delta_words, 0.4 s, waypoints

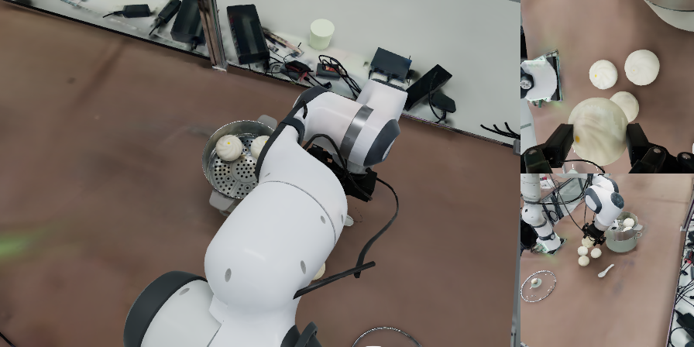R 145 736 149, -23 81 -54, 32 58 75, 57. Camera 953, -1 93 36, 100 1 0

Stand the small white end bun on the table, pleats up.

R right 67 down 95 near 107 tipnear 1 ccw 2 tipleft 1 close 38
